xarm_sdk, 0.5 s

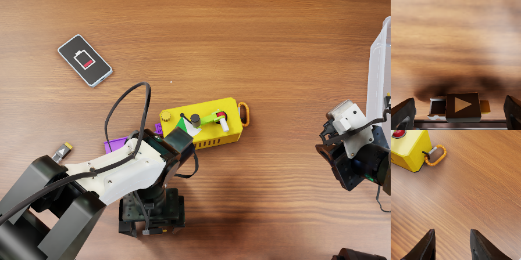R 237 -217 152, 52 39 -77, 60 -80 0, 28. L 104 103 17, -42 0 -91, 4 -100 -2, 72. Camera 19 35 906, 31 -2 -95, -1 -100 1
right.set_servo_cartesian([236.8, -217.3, 152.0, 179.6, -40.1, 37.4])
right.set_gripper_position(252)
left.set_servo_cartesian([103.6, 103.1, 17.4, -179.0, 24.8, 2.6])
left.set_gripper_position(647)

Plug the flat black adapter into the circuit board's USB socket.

right.set_servo_cartesian([236.7, -217.4, 151.8, 179.7, -40.0, 37.4])
right.set_gripper_position(249)
left.set_servo_cartesian([103.2, 103.1, 15.3, -178.8, 24.9, 2.7])
left.set_gripper_position(288)
